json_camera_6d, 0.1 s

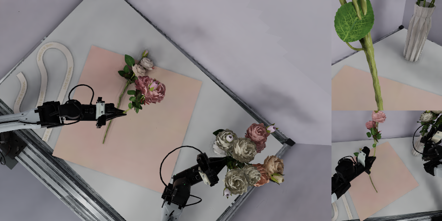R 204 159 999, 87 -45 -21, -47 -88 -7, 3. L -151 10 1082, 96 3 28, 1 99 -14, 4. Camera 1350, 0 -8 -100
{"right": {"position": [0.204, 0.159, 0.999], "rotation": [0.156, -0.161, 0.975, -0.475, -0.877, -0.069], "gripper": 0.003}, "left": {"position": [-0.151, 0.010, 1.082], "rotation": [0.279, -0.142, -0.950, 0.014, 0.989, -0.144], "gripper": 0.004}}

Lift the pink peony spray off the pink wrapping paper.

{"right": {"position": [0.221, 0.159, 1.025], "rotation": [0.098, -0.147, 0.984, -0.450, -0.889, -0.087], "gripper": 0.000}, "left": {"position": [-0.129, 0.046, 1.037], "rotation": [0.109, -0.068, -0.992, -0.121, 0.989, -0.081], "gripper": 0.000}}
